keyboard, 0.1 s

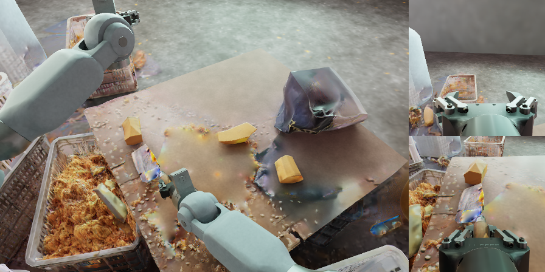R -135 803 493, -42 60 68, 86 2 52, 27. L -263 383 788, -23 29 93, 97 0 24, 94. Camera 866, 0 76 65, 100 0 0

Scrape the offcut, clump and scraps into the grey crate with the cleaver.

R> d2 f2 s3 k1 e1 j2 x27
